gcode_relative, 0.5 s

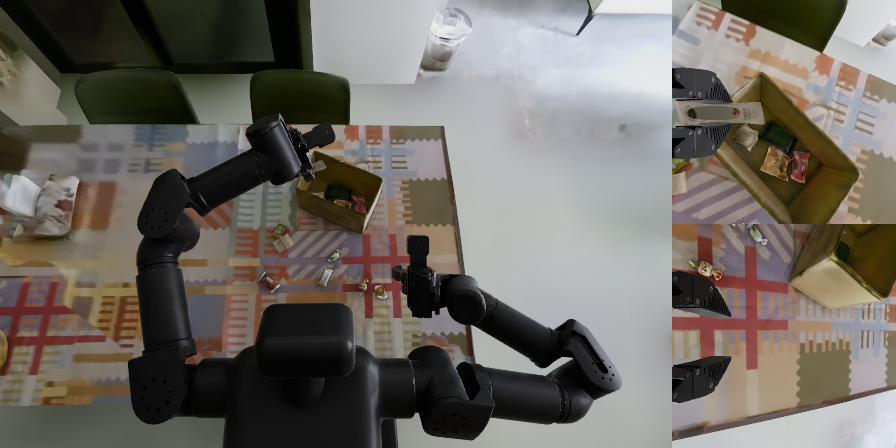R 288 -273 141, 42 -6 -90, -2 -100 5, 48. L 573 14 204, 25 -12 -96, -91 -36 -19, 22. Camera 30 -44 1237, 34 -2 -94, -2 -100 1

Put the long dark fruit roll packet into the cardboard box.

T1 G91 G1 X0.0 Y0.0 Z0.0 A0.0 B0.0 C0.0 S49.1
T2 G91 G1 X-12.3 Y-64.7 Z-4.9 A-3.1 B-2.1 C6.5 S18.5
